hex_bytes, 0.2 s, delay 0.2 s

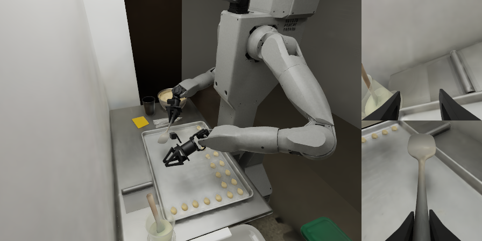R -59 742 1043, -18 48 -86, -97 8 25, 17. L -64 690 650, -84 34 -43, -24 47 85, 45. Camera 883, 0 58 82, 100 0 0

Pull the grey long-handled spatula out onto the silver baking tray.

6697929677B87E37CBFFF7306579088EA8247E780A
